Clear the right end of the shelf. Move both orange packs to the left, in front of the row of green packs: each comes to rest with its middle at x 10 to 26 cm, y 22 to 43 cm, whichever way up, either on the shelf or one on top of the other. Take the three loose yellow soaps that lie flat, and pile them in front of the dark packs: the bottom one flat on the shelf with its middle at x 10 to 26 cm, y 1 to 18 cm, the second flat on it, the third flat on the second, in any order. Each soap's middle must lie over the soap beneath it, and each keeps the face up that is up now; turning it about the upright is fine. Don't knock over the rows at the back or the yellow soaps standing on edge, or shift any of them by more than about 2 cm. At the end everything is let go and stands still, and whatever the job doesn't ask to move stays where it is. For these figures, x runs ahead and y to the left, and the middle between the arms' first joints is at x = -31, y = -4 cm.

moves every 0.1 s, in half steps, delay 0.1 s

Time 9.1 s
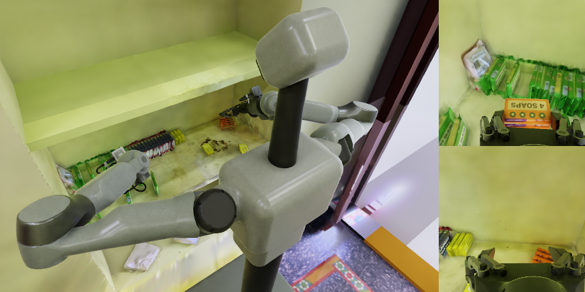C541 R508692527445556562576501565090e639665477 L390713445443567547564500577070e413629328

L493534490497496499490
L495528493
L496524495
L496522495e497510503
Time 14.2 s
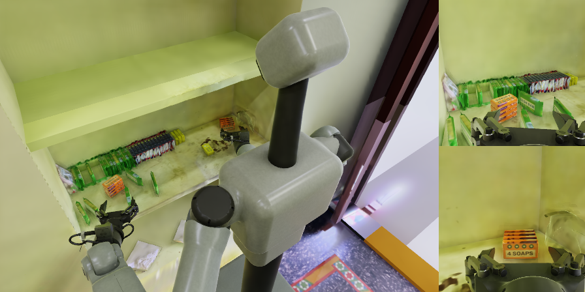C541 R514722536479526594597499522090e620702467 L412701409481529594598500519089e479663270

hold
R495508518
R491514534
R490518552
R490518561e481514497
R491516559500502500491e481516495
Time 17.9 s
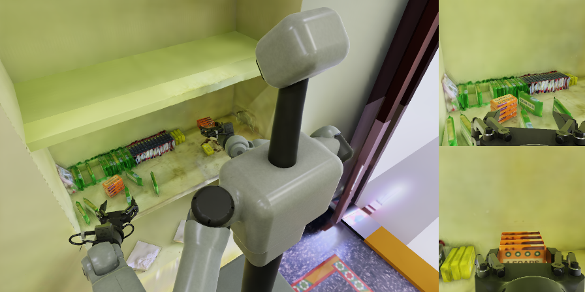C541 R481711526454529584587498549070e604709467 L412701409481529594598500519089e479663270

R443484449498486501490
R443484449500486500490
R443484449500486500490
R443484449498486501490
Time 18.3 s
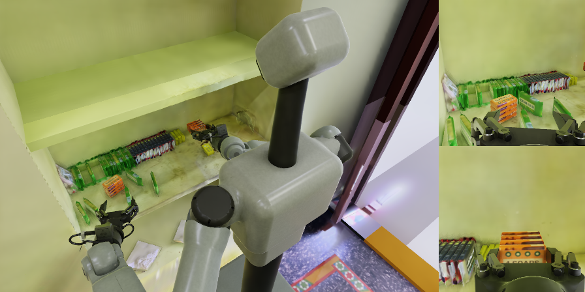C541 R470708516446530579582498557070e597710468 L412701409481529594598500519089e479663270

R443484449498484501490
R444484448500484500490
R444486448500484500490e467488519
R442486447499484503490e464484522
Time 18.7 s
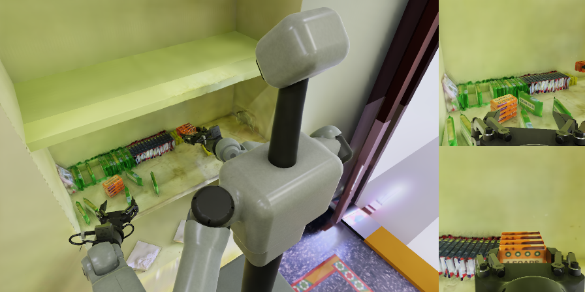C541 R459706505438531572575499566070e591711469 L412701409481529594598500519089e479663270

R444486452501486502490
R446488452500484500490
R444490448500482500490
R445490450501484502490e467478523
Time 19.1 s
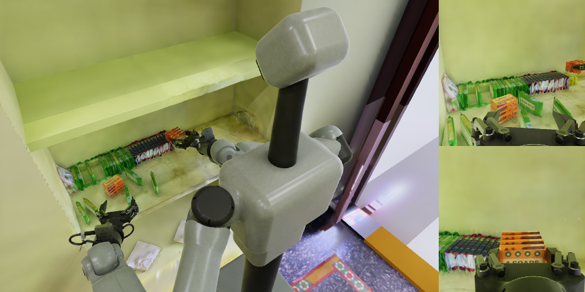C541 R449704495430530564567499574070e584708471 L412701409481529594598500519089e479663270

R446492452503482501490e467472530
R444490452503482501490
R447492453500482500490
R445494450500480500490e470474522
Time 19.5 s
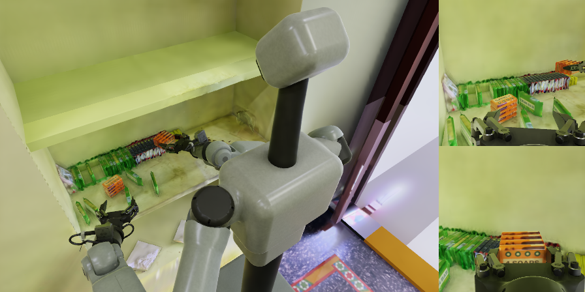C541 R438703484422530555557499582070e579704475 L412701409481529594598500519089e479663270

R446492452503478501490e473466529
R447492453503478501490
R447494453501478502490
R446496452501476502490
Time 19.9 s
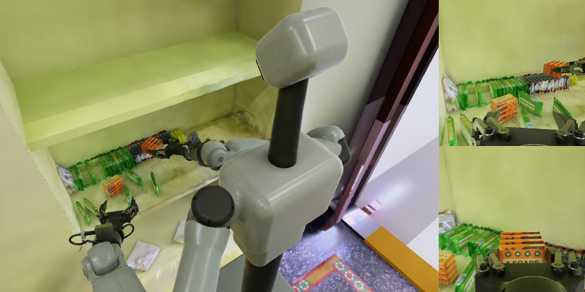C541 R427702473413529541543499591070e574700479 L412701409481529594598500519089e479663270

R448498455501476502490e478464525
R448498457501474502490e477460527
R447498458503472501490
R447498460503474501490
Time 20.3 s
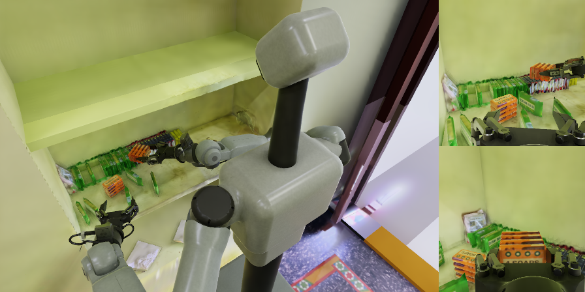C541 R416702463407528522523500597070e569694482 L412701409481529594598500519089e479663270

R447500458503472501490
R446500456501470502490
R447504460501470502490
R446506461501470502490
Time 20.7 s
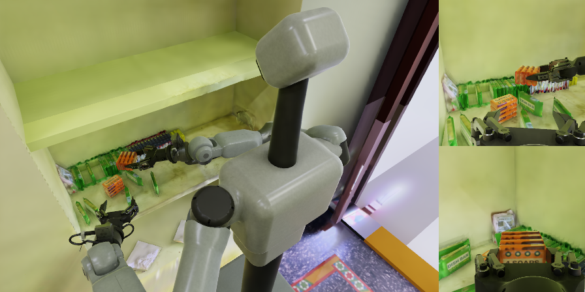C541 R406702452404527500500500600070e564689484 L412701409481529594598500519089e479663270

R449510463501472502490
R457510471503476501490e463468505
R466510478502482499490e467472504
R474512485500486500490
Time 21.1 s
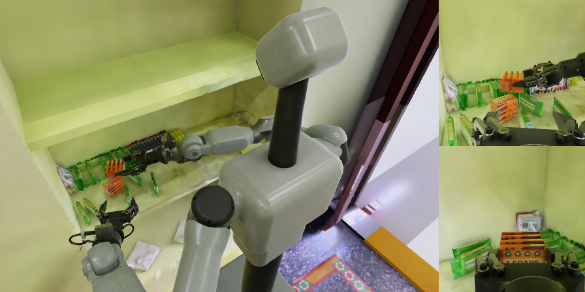C541 R398705445405527483482499598070e558685485 L412701409481529594598500519089e479663270

R480516489501490502490
R484518494500494500490
R489514494500494500490
R492504497
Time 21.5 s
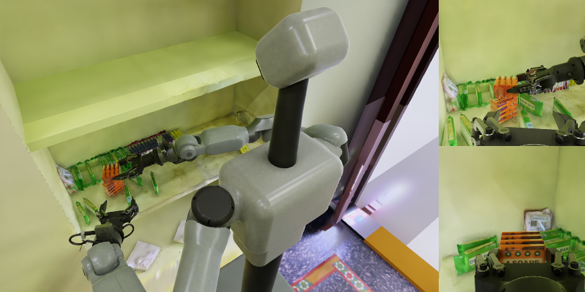C541 R395708442406527476475499597070e555684484 L412701409481529594598501519089e479663270

R497506503
R497510503
R499514503
R498516501
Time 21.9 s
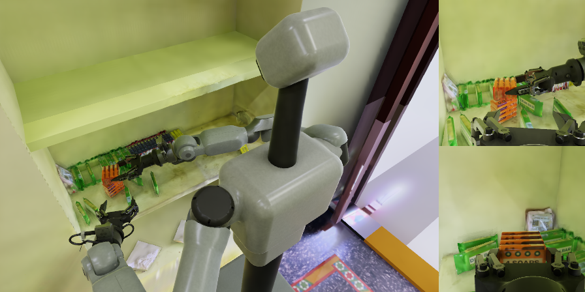C541 R394710442406526476475498597070e554684484 L412701409481529594598501519089e479663270

R498512501
R498506501
hold
hold
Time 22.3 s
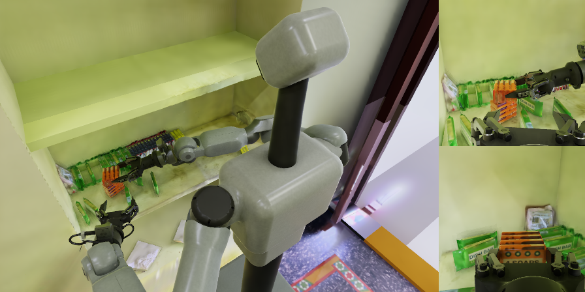C541 R394711442407526476475498597070e554685484 L412701409481529594598501519089e479663270

hold
R501502502498500501520
R500502500498500501520
R501502502500502500518
R501502502499502498507
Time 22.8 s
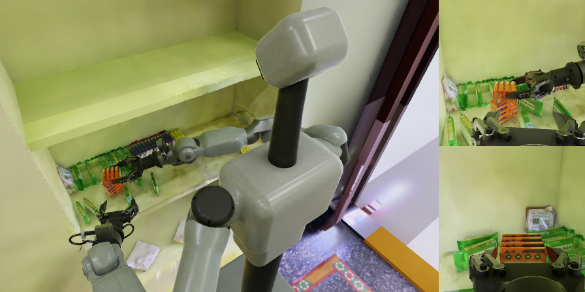C541 R394711443406526477476499597087e554685484 L412701409481529594598501519089e479663270

hold
hold
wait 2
R508482503500502500500
R516462506500504500500
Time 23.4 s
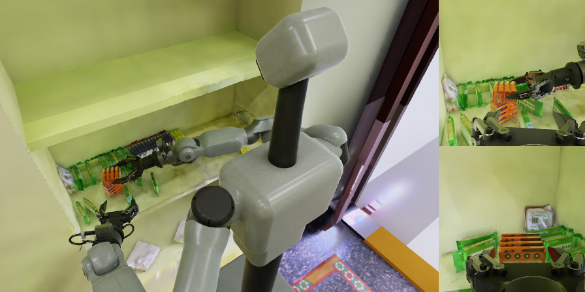C541 R395711442406526477476500597088e555685484 L412701409481529594598501519089e479663270

R532450514501516502500
R545450524501526502500
R557470516499530503500
R560488517499534503500
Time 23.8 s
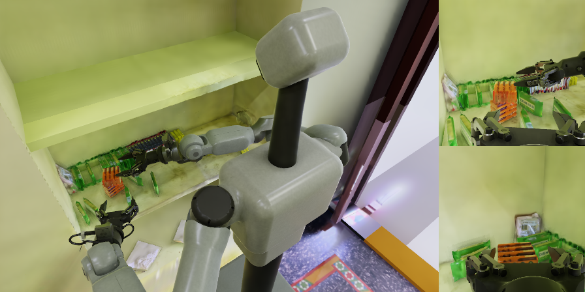C541 R402701447403525494494499600088e560687485 L412701409481529594598501519089e479663270

R561504515498536501500
R561508515500536500500
R562512517500534500500
R561516515497534499500
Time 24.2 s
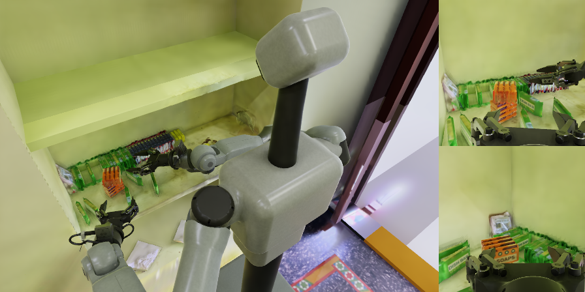C541 R414702453405524521521498598088e565695481 L412701409481529594598501519089e479663270

R563520518497534499500
R561518515497530499500e505530476
R561518519497528499500e507524482
R561516524499526498500
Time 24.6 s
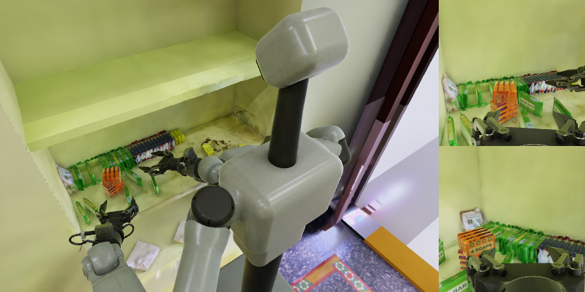C541 R427705459413525543544499590088e568702476 L412701409481529594598501519089e479663270

R561516525499524498479
R560514526497522497479
R561516530497520497485
R561514534497520497500e534532472
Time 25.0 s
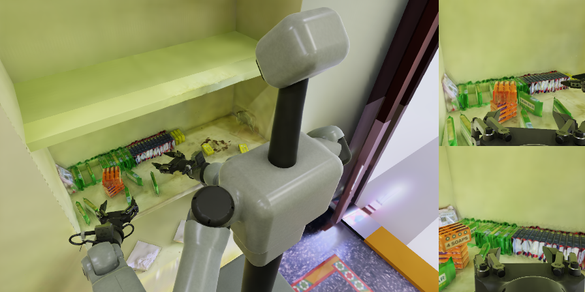C541 R440707465422527557559499581069e571706472 L412701409481529594598501519089e479663270

R562514536496518495500e541534469
R561518534494516496500
R563516538496516495500
R563516540498514495500
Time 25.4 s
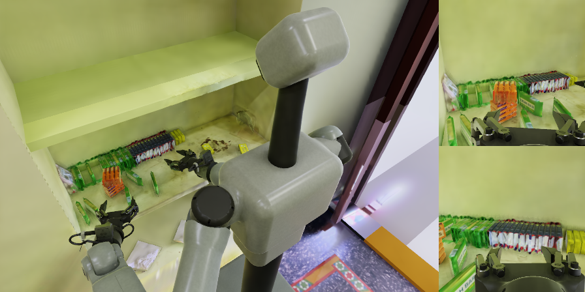C541 R452710472430531565568499573069e579711468 L412701409481529594598501519089e479663270

R561518539496514495500e553524472
R563520540496514495500e556530463
R564526535494514496500
R563526538494512496500
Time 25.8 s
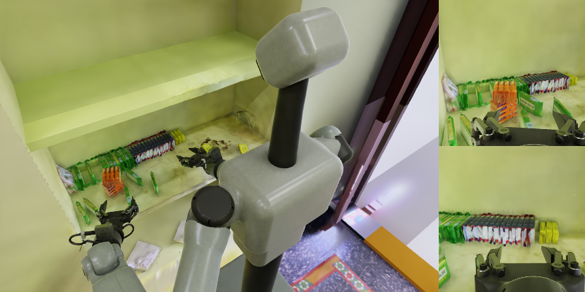C541 R464713479438534570574499567069e588714464 L412701409481529594598501519089e479663270

R562526541495514493500
R562524541495514493500e548514470
R560524537494514496500e549518463
R561528534494514496500
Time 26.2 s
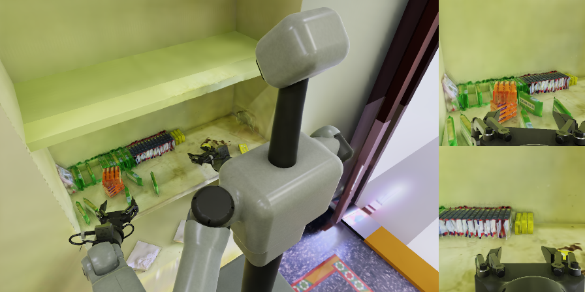C541 R475718487445539574580499560069e596715461 L412701409481529594598501519089e479663270

R538518523497508497500
R533514520497508497500e522510475
R535514520497510497500e520516467
R534516518497510499500
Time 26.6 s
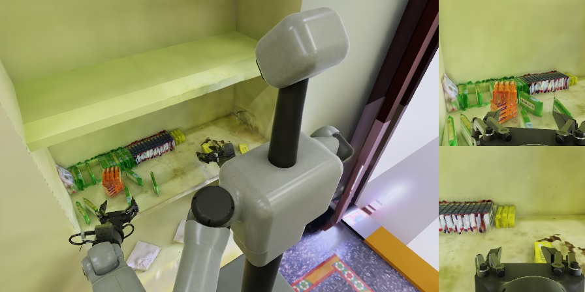C541 R483721492451542577584499554069e602717457 L412701409481529594598501519089e479663270

R525512513497508499500
R521508513499506498500
R517506510499506498500e509514470
R517506510e507518462
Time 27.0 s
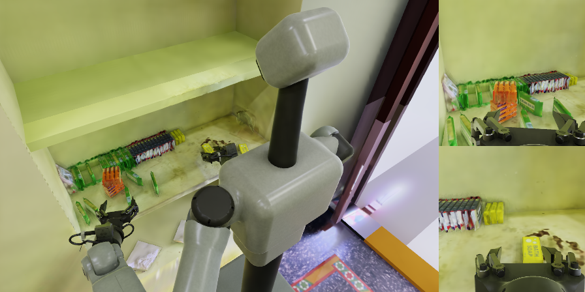C541 R487722495455542579587498550069e605718453 L412701409481529594598501519089e479663270

R513510505496506502500
R514506507498506501500
R513504505499504498500
R512504508499504498500e502510475
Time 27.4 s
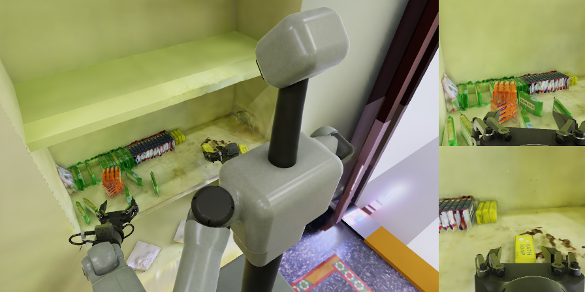C541 R490723496458543579588499547069e606720449 L412701409481529594598501519089e479663270

R506504504e501510478
R502504499
hold
hold
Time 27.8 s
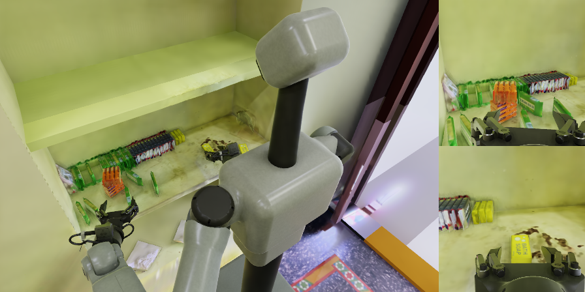C541 R491724496459544580588499547069e606721447 L412701409481529594598501519089e479663270

R490516517
R481530537
R479536551499500498481
R480532550499500498481
R487518536502502499486
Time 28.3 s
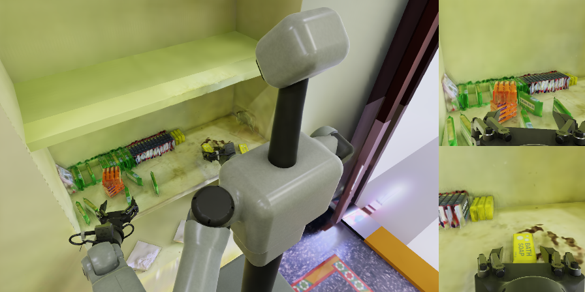C541 R486730503458545579588499548054e605721449 L412701409481529594598501519089e479663270

R496506517502502499460
R500500504500500500460
R498498501500500500460
R498498501500500500463e499504492
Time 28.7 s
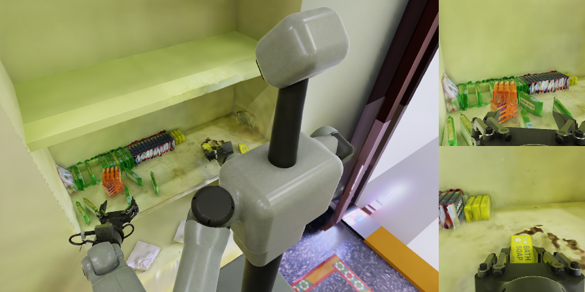C541 R486731506459545579588499547037e604720450 L412701409481529594598501519089e479663270

R498498501500500500463
R501500502500500500463
R500482500
R500462500
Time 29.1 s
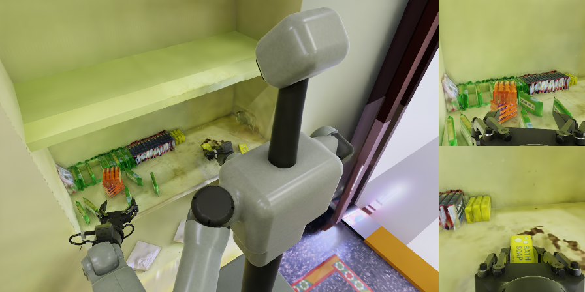C541 R486731505459545579588498547037e603721449 L412701409481529594598501519089e479663270

R498446501
R496442500
R496462500
R496482502
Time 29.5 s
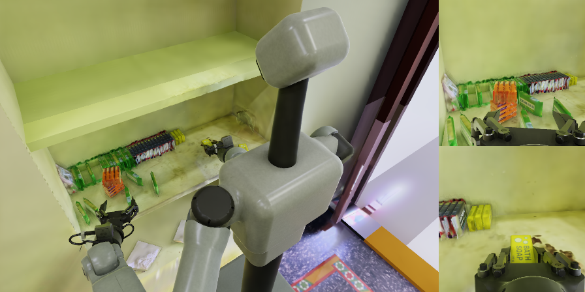C541 R486722505459545579588498547037e601721450 L412701409481529594598501519089e479663270

hold
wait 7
R490500482500490500490
R480500465500480500490
R476500450500472500490
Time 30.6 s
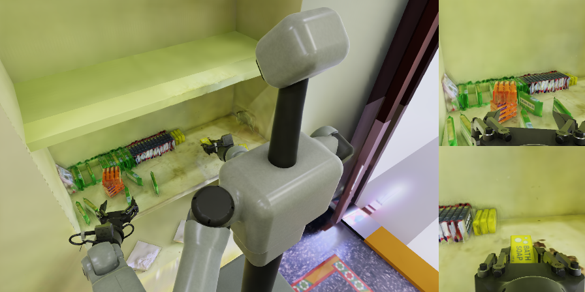C541 R483721502453544576585499553037e603720452 L412701409481529594598501519089e479663270

R474502441500468500490
R475504439501468497490e540456552
R475506439501468497490e536448563
R473498444504466498490
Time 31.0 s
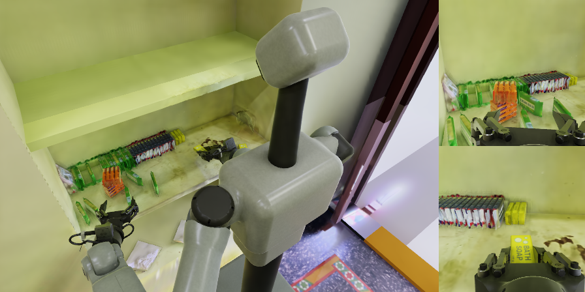C541 R476721489436545563570500571037e609714458 L412701409481529594598501519089e479663270

R474500446502468499490
R475504443502468499490e525452546
R477506442502468499490e521446552
R480506445504468498490
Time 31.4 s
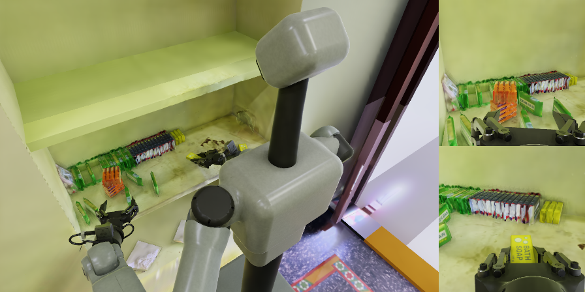C541 R470722476423544545550500586037e614706466 L412701409481529594598501519089e479663270

R480508450502470499490
R489506470501482497490
R494514481501488497490e502472525
R492522477500488500490e502472525
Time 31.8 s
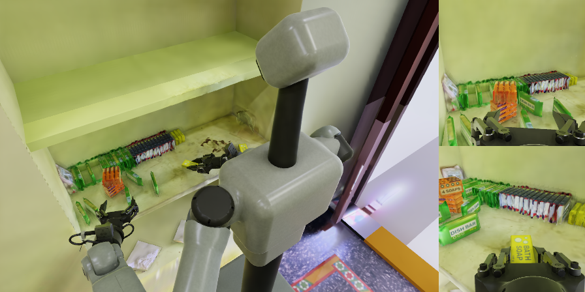C541 R467723467416544532536500593037e616700471 L412701409481529594598501519089e479663270

R495526483502488499490
R496520491501492497490
R499518498
R500518500
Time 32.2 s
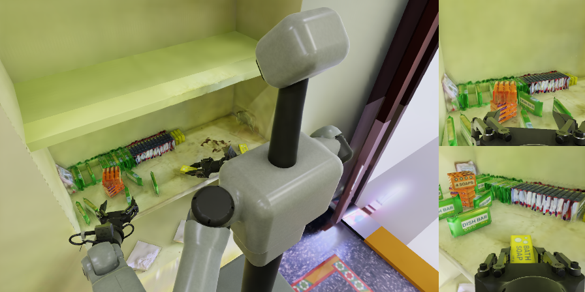C541 R466726464415545527530499595037e617697474 L412701409481529594598501519089e479663270

R500520500
R501522497e501490508
R500520496498498501490e500488511
R500518500
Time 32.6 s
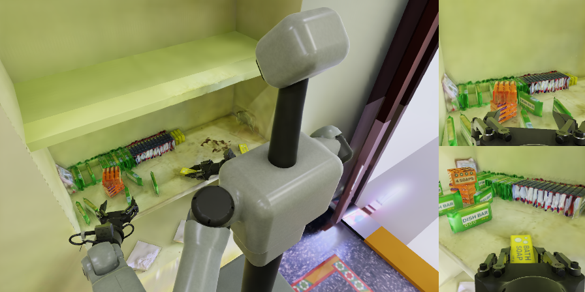C541 R466729463414544526529500596037e617697474 L412701409481529594598501519089e479663270

R502514505
R501510502502500499527
R501506502502500499527
R503506501499500498524
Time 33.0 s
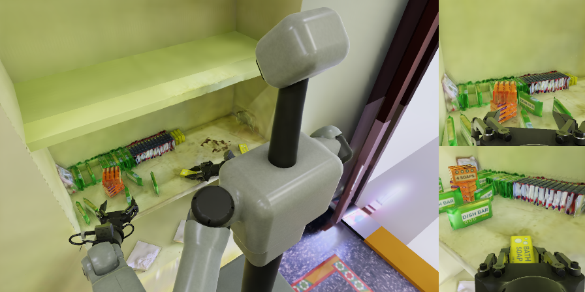C541 R466731463414544527529499596055e617696475 L412701409481529594598501519089e479663270

R503504501499500498508
hold
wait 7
R503480501
R507458501
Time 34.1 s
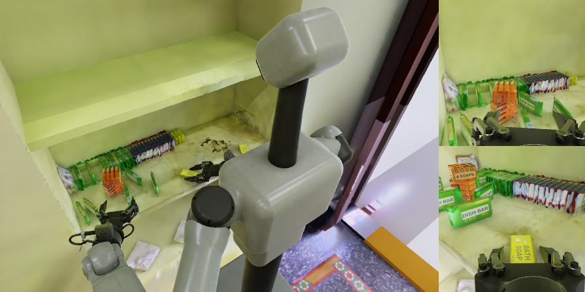C541 R466731463415546526529499596062e617695475 L412701409481529594598501519089e479663270

R511436506499504498500
R517430510498506496500
R519424514498508495500e487468530
R525430522498510490500e480460539
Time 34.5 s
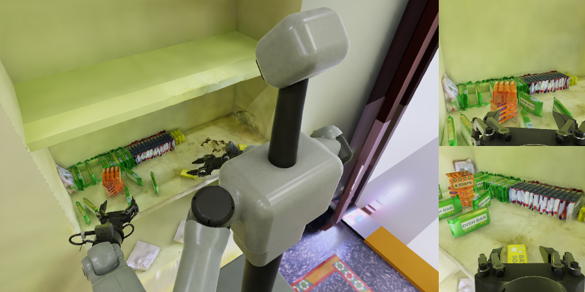C541 R471720465419551529533500594062e616692478 L412701409481529594598501519089e479663270

R526430530500510489500
R530434533497514488500
R534442538494518487500e473452538
R533444536495518489500e474436544
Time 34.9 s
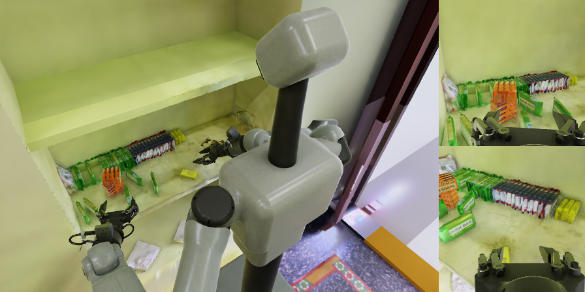C541 R478710471429561534543500590062e611685484 L412701409481529594598501519089e479663270

R539450549497520488500
R539460549495522489500
R540468552493526490500e487438530
R542474551493528490500e492430527
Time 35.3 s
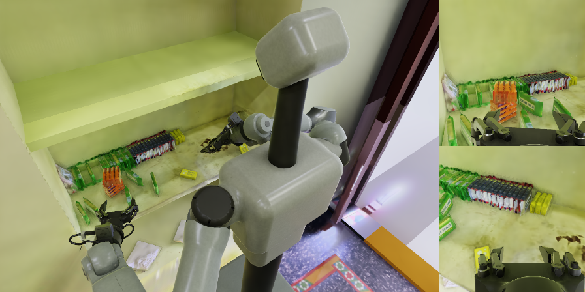C541 R487704479441570540557500582062e608674491 L412701409481529594598501519089e479663270

R551482556498530490500
R550490550497532493500
R555500546498532495500e521392517
R560502548500532496500
